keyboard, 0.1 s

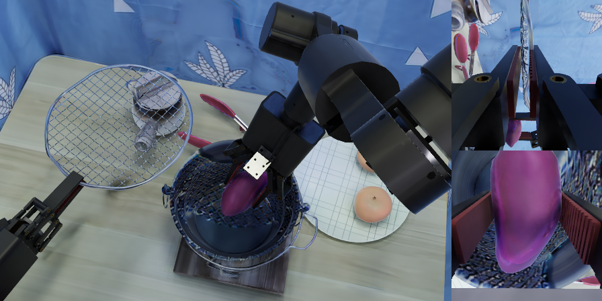R 32 832 399, -29 96 -6, -76 -20 61, 55. L -253 794 392, 55 1 84, 0 -100 1, 7. Camera 1024, 0 87 50, 100 0 0

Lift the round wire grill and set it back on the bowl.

R> a1 f7 s2 x41 L> x7
